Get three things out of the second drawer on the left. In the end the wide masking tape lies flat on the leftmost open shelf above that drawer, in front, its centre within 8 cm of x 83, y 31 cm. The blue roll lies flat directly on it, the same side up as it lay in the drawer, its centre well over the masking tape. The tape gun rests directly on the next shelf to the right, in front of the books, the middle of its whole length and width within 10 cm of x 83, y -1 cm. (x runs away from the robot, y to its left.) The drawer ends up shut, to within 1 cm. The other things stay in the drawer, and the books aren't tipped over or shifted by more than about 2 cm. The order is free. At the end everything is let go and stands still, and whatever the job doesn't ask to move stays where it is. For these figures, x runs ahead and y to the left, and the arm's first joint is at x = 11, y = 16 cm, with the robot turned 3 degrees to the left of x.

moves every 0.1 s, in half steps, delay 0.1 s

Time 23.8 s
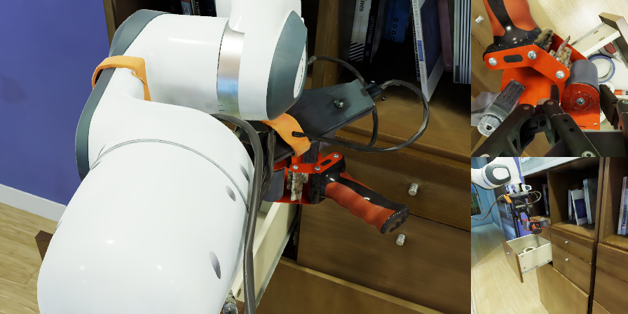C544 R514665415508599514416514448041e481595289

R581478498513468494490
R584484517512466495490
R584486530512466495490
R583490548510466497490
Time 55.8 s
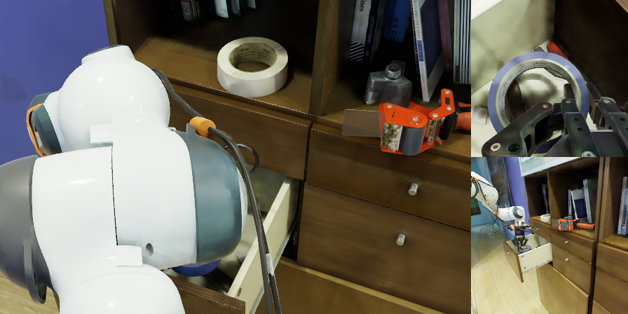C544 R476726422527584453413500451013e476611350

R498496510
R499500508
R499504506
R500506503
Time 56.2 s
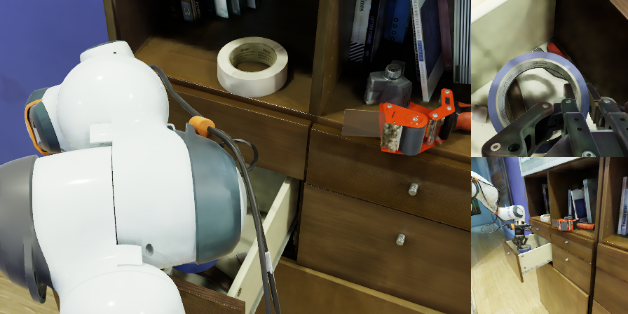C544 R476725423527584453413499450013e476612351

hold
hold
hold
hold
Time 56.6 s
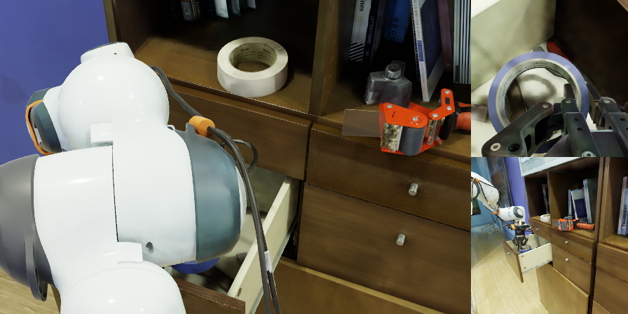C544 R476725423527584452413499450013e475612352

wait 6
R508466506502488499490
R517434514502476499490
R525400524500462500490
R530380530500454500490
R532372533501450502490
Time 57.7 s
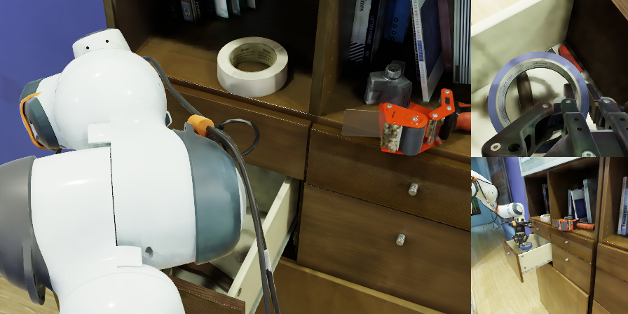C544 R479717426533583456420500439013e475611349

R534376535501448502490
R532380533501446502490
R531384531498446501490
R529382526498446501490
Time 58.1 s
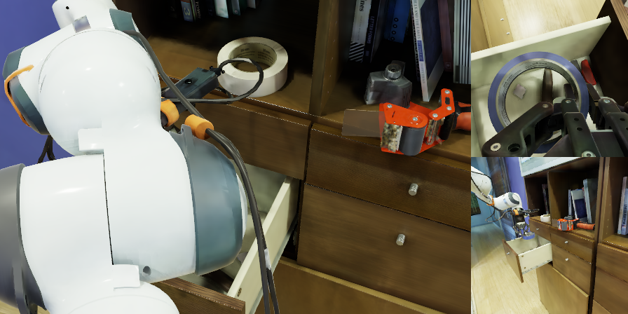C544 R485698433544584467439500421013e476606343

R527382524498446501490
R525380521498446501490
R525382521498446501490
R527388524498444501490
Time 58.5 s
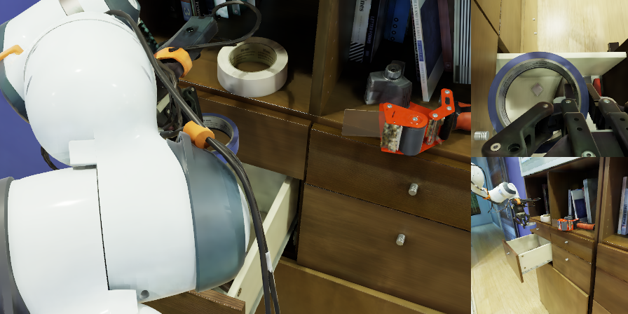C544 R489680437551583480463500407013e476602336

R531396531498444501490
R536412548501444502490
R542426567503444503490
R546452581503448503490
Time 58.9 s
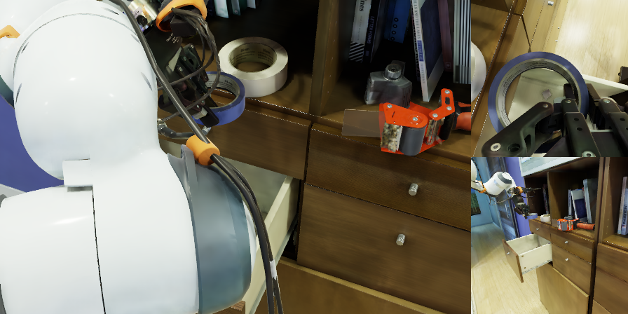C544 R495663441555583493489499401013e477600329

R548470590503452503490
R544486591501456502490
R543500597501460502490
R542510602501462502490
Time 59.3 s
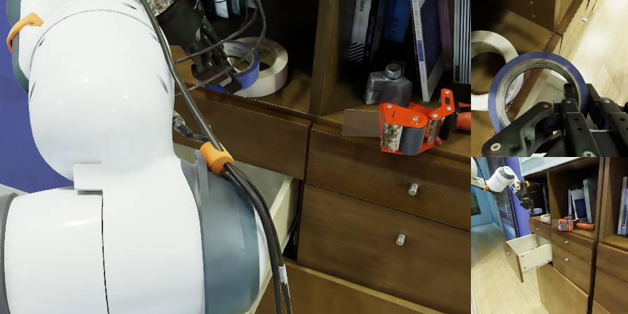C544 R502656451555583506512499401013e479599329

R542514605501464502490
R531514586503474503490
R525518578503478503490
R520522572503480503490
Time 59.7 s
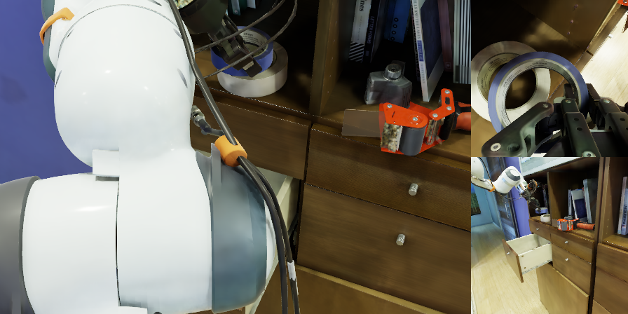C544 R509657462554583513526498403013e480601333

R517522569504480502490
R515522563504482502490
R510518554504486502490
R506520545504490502490
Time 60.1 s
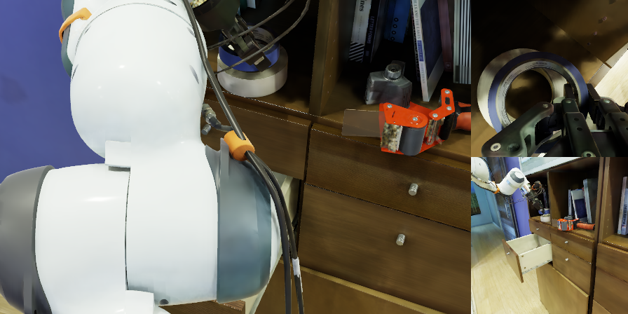C544 R512660468553584516532498405013e481603337

R502520537504492502490
R498522533504492502490
R498524530504492502490
R500524528504492502490
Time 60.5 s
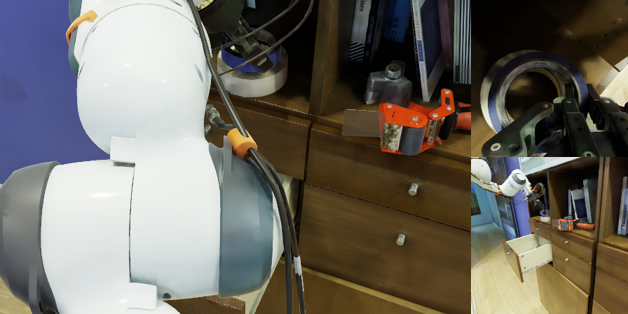C544 R513662470552584517534498406013e482604339

R500524526504494502490
R501520523504494502490
R499514521504494502490
R498510520504494502490
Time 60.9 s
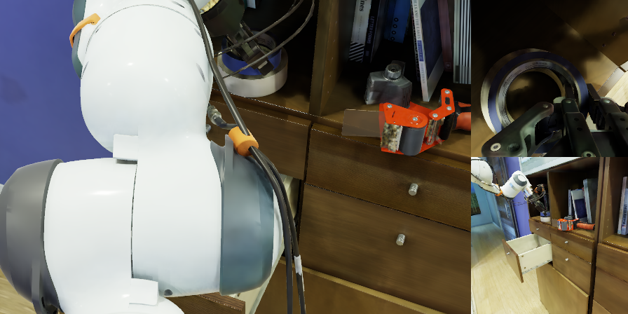C544 R513665471552584517535498406013e482604340

R497508518504494502490
R497508518504494502490
R497508518504494502490
R499508514
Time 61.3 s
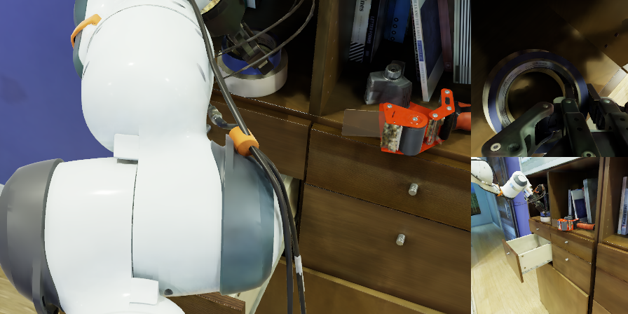C544 R513665472551584518536498407013e482605340

R496508508
R495506504
R494504499
R493502498
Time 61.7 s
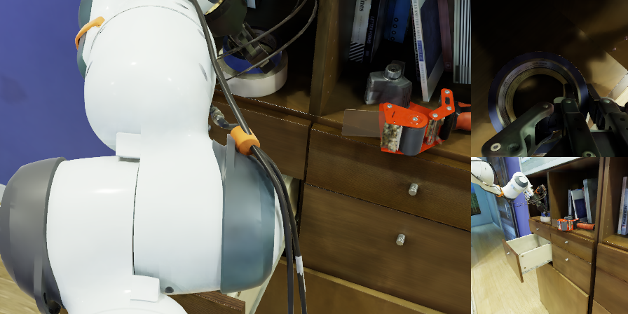C544 R514666474551584520537499407013e482605341

R495500497
R497500497
hold
hold
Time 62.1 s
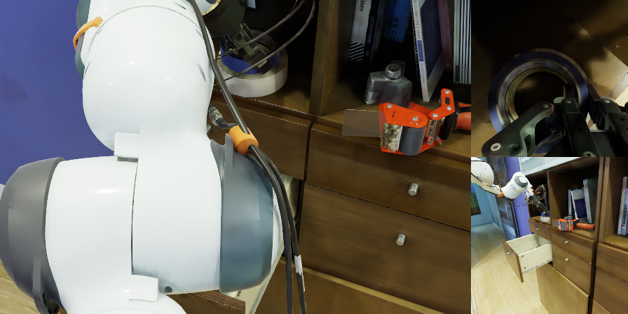C544 R513666474551584520538499407013e482605341

hold
hold
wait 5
R500498497500500500514
R499498496500500500512
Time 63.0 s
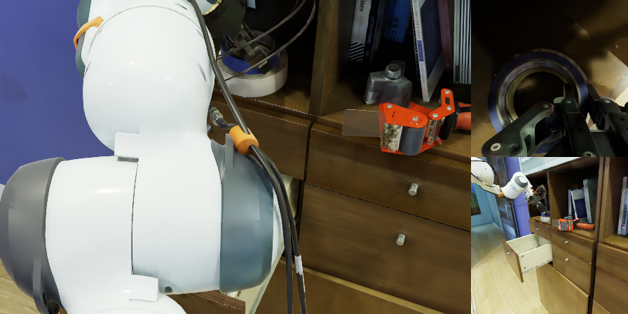C544 R513666474551584520537500407013e482605341

R499498496500500500512
R500500497500500500505
R489480493
R477460491
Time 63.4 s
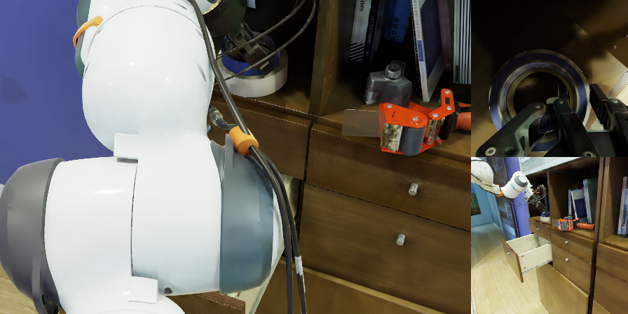C544 R513665474551584520537500407025e482605340

R456444474498498501500
R437438458498496504500
R427456443498494507500
R425478430496492508500
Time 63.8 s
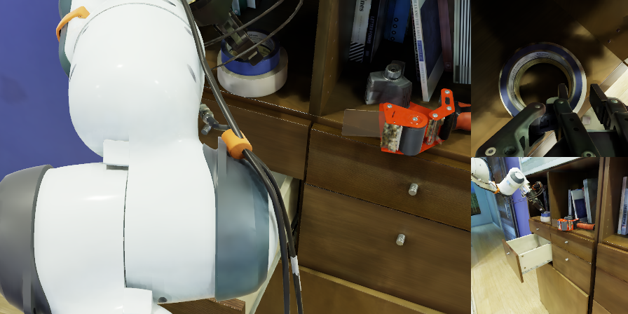C544 R508659472549584522539501408025e481603337

R441498432494494508500
R445514426494492508500
R445522426495490509500
R438526424496488511500
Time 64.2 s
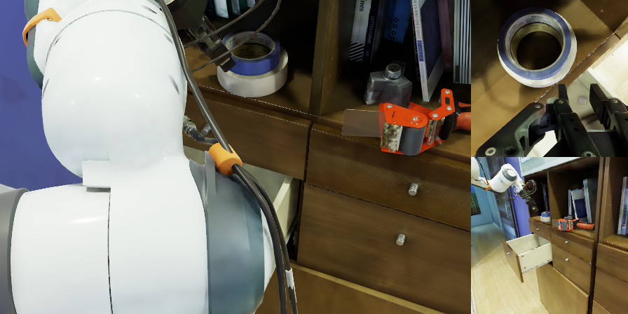C544 R497657463543587524544503410025e479599327

R454520444498492507500
R454522444501490507500
R449528444502490509500
R441536437500488510500
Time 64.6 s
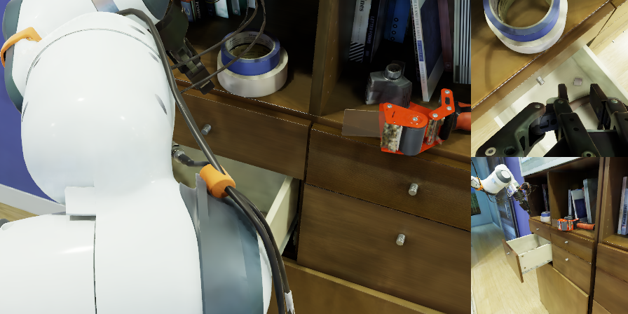C544 R490659455538589524547503412025e479597320

R455528449501490507500
R455530449501490507474
R454536447500488510474
R447546442499486511477
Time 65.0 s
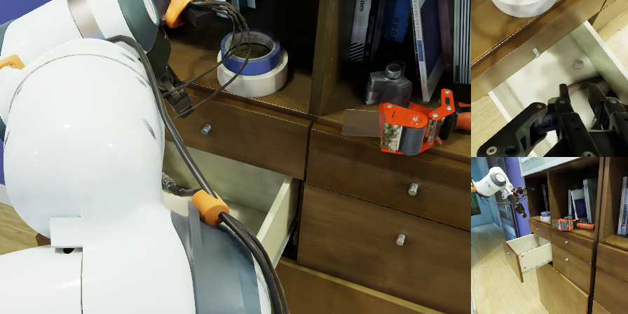C544 R481665446532591526552506415018e478595311

R460536455501490507487
R461538452501490507500
R457540450502488509500
R450548442502486512500
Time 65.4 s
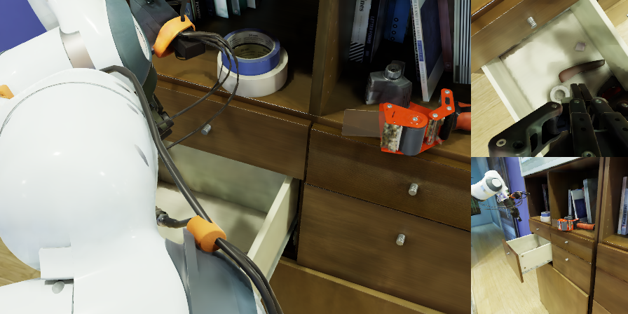C544 R475671439525593526556508418000e479595304

R462536454502490509500
R462534451501490507500
R457536447502488509500
R449540441500486510500
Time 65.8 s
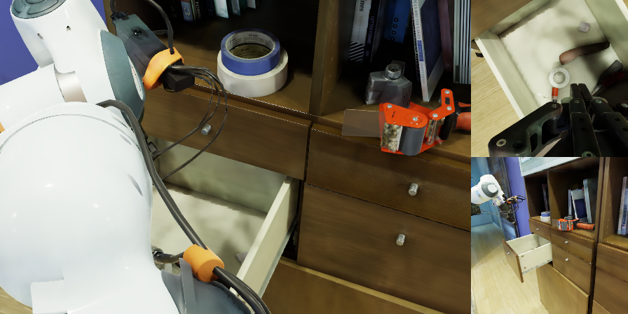C544 R468678432519594527560511421000e479595298

R460530455501490507500
R459530451502490509500
R455532449500488510500
R447538442502486512500
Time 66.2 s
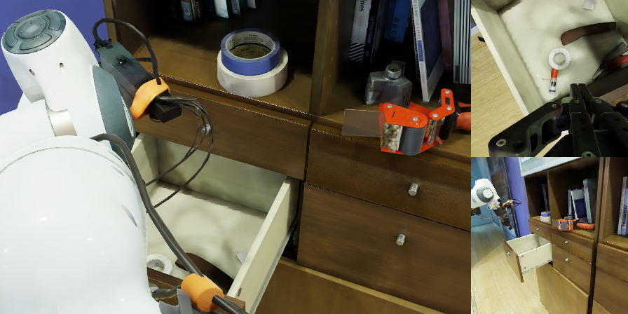C544 R461684424512595528564514424000e480595292

R460528455502490509500
R460532455502490509500
R458536455500488510500
R448544449500486513500
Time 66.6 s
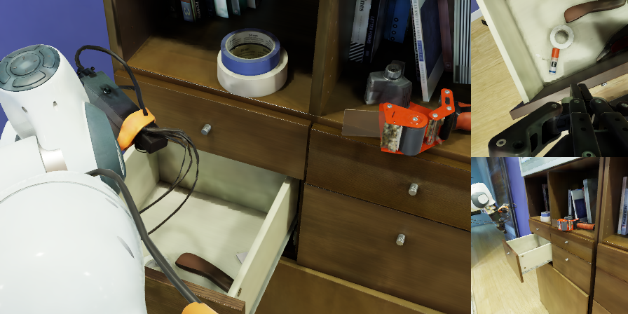C544 R455689417507596528566517427000e481596288

R461534462500488510500
R462540466500488510500
R462548469502488512500
R455560467500486513500
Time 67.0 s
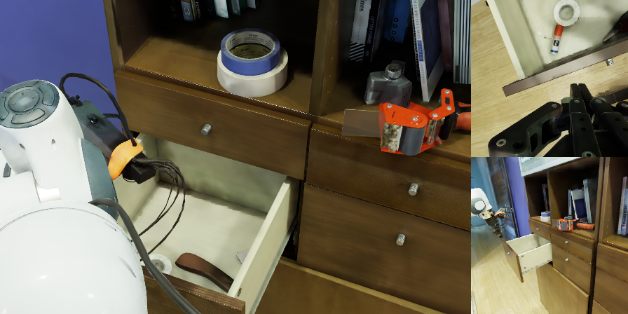C544 R448697410499596528570521432000e483596285

R456572474500484513500
R458580483500484513500
R468570495499488511500
R475574510498488510500
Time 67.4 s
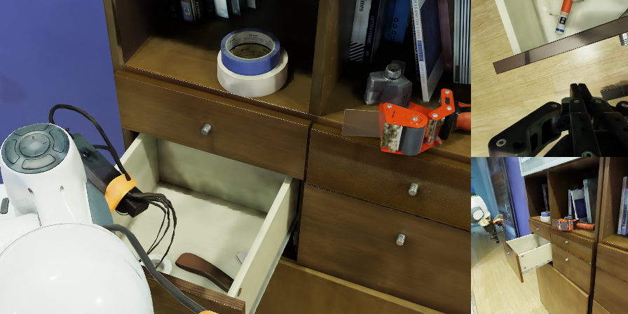C544 R442705405491596528573526436000e484596286

R479576522496490508500
R487572534498492504500
R495566541498494501500
R503546554503496500500
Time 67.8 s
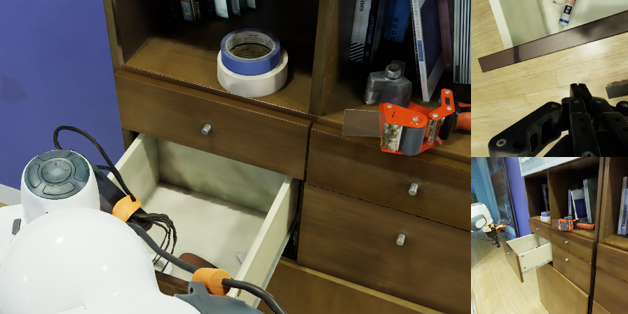C544 R440717406484595527574529439000e484595295

R508528566506498498500
R516512585510500497500
R520506600513502497500
R520506594512502495500
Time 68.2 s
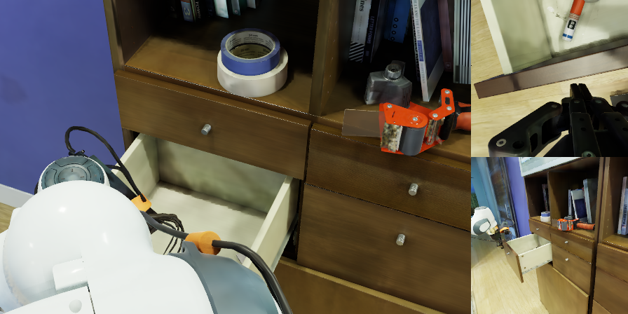C544 R443721411484594530574531440000e482595303

R528506601513502494500
R533506610515504493500
R537506617516504492500
R539506623518504493500
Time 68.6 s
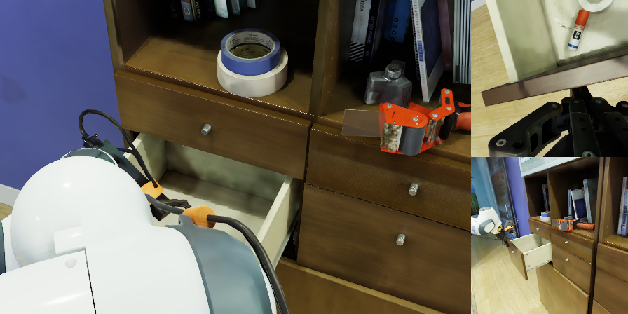C544 R447720423486592537572536441000e480595311

R539506626518504493500
R537508624518504493500
R537508624518504493500
R536510626518502493500
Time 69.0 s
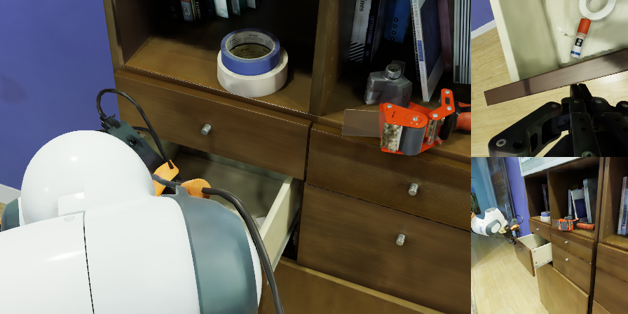C544 R453720437489588546571540442000e477597320

R536510626518502493500
R536510626518504493500
R533510625517504496500
R531512622517504496500
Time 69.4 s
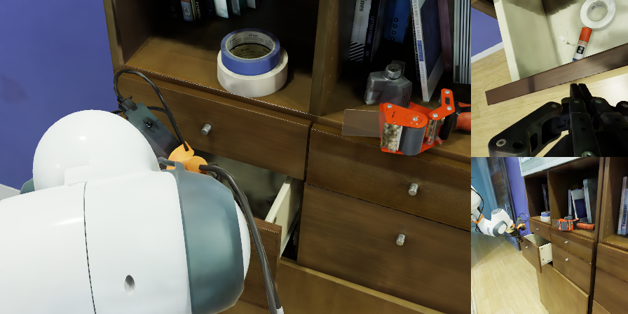C544 R459720449492584553571543443000e476599328

R528512616517504496500
R523512607515502496500
R515512594512500495500
R510512582510500497500
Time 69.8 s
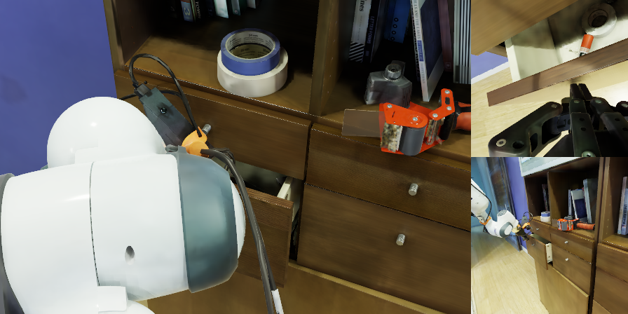C544 R465720463495579561569546445000e475604338

R507510569509500498500
R506508565507500496500
R504508559506498498500
R503508554506498498500
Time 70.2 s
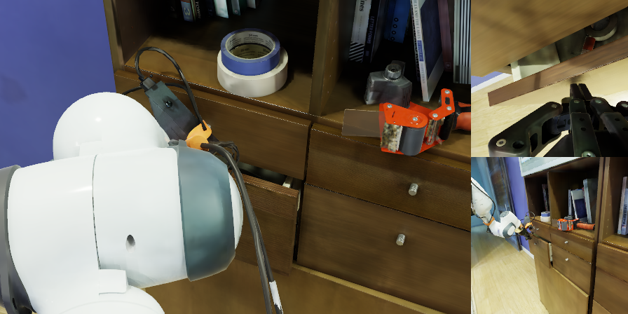C544 R467720468497577563569548445000e474606342

R503508551506498498500
R501510548506498498500
R498510545506498498500
R497512541
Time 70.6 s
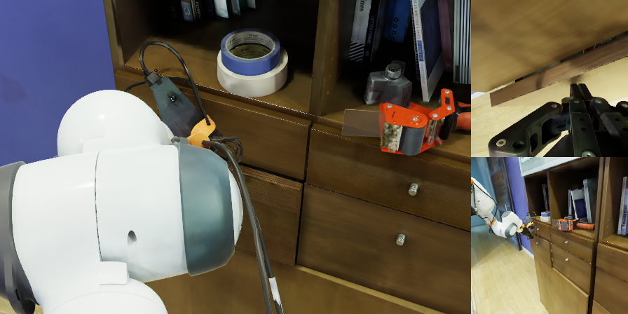C544 R469719473498576565569549446000e474608345

R495514535
R494514528
R492512525
R492512522
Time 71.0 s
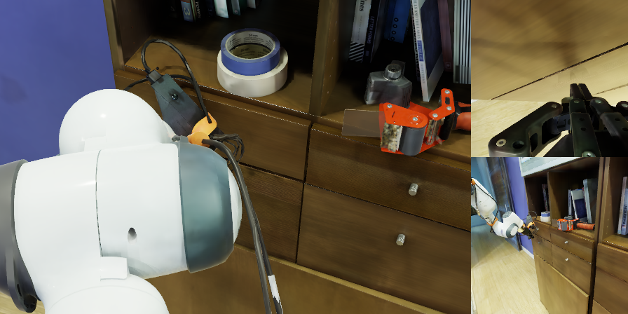C544 R469719475498575566569549446000e474609347

R492512522
R492512522
R492512519
R493510514
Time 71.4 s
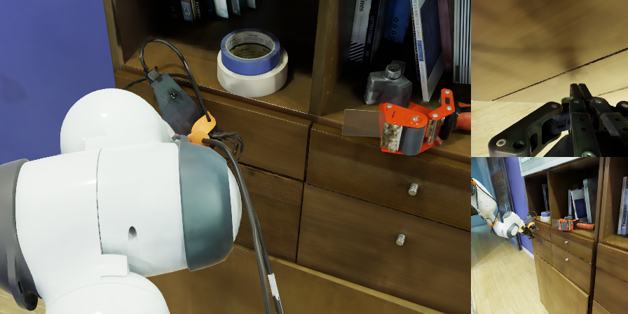C544 R469720476498575567570549448000e474609348

R494506508
R495500504
R498496501
R501494502
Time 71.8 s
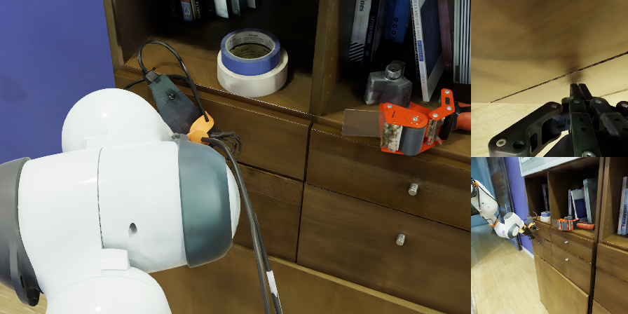C544 R468722477498575566570548448000e474611349

R501494502
R501494502
R501494502
R501494502
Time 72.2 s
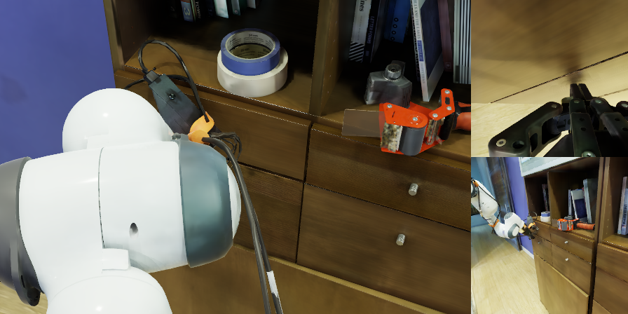C544 R468721477498575566570549448000e474610349

R501494502
R501494502
R501494502
R490486475496498501500
R478478448491496502500
R477478444488496502500
R471482415483496501540
R469486399478496502540
R465490391478496502540
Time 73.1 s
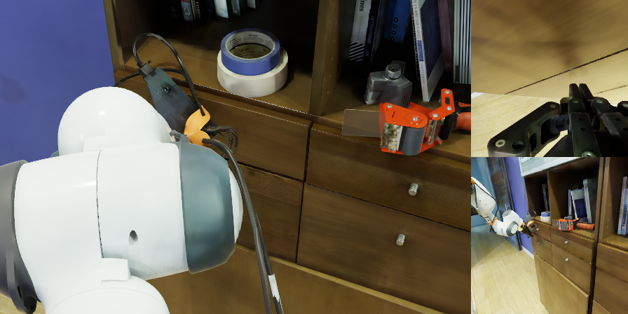C544 R466717475496576565570549448006e474608345

R475496407481496502540
R482500412483496501540
R485504419483498501540
R482506421483498501540
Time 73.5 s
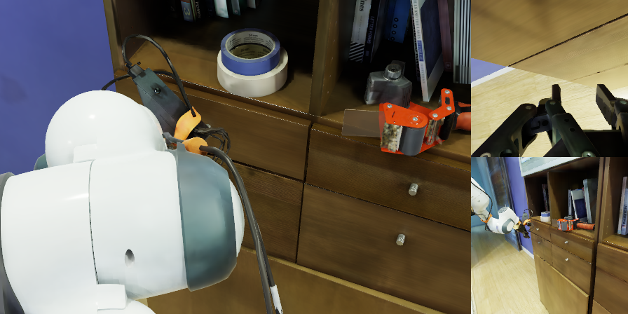C544 R462714467494579562571547447043e475603338

R482506427484498500536
R484508430486498501526
R488508435487498500517
R491510438487498500508
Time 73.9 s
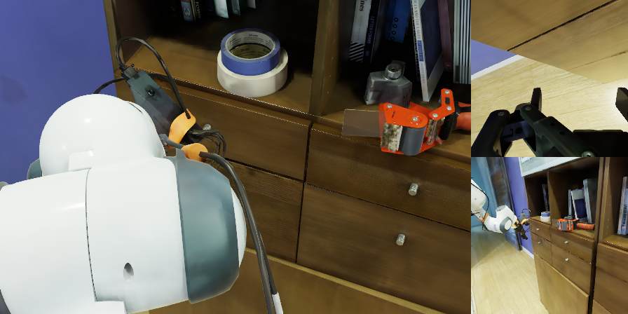C544 R460713463493580559571546446074e475602334

R489510439487498500500
R489510439486498501500
R491510445487498500500
R492512449488498502500
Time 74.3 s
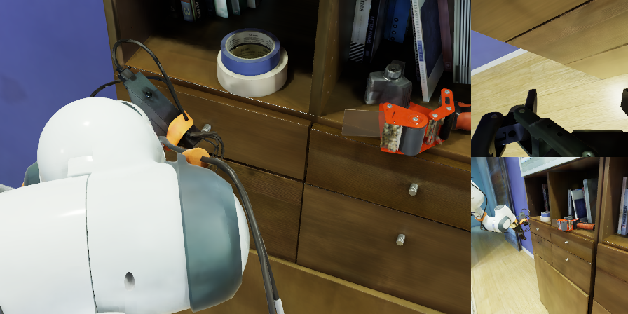C544 R459712460493581558571545446082e476600331

R492514455490498500500
R493516457490498500500
R491516458490498500500
R493516459490498500500
